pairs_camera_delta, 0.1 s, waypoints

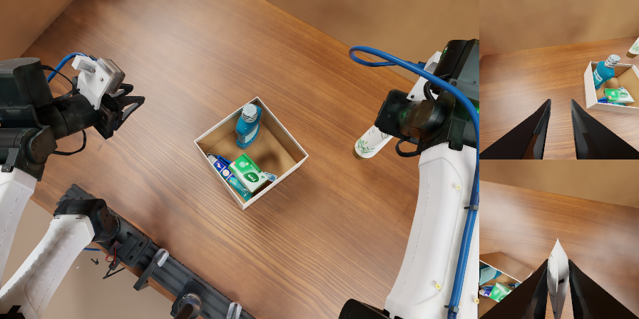R 291 -78 568, 21 -17 96, 91 39 -13, 23. L -207 -124 595, 60 -43 67, 71 68 -20, 32. Camera 758, 0 -26 -96

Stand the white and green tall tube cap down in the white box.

R: position x=-68 y=-11 z=-75 rotation rx=+6.2 ry=-2.1 rz=-12.5 grip=-23 | L: position x=+0 y=+1 z=+0 rotation rx=+0.6 ry=+0.1 rz=+0.1
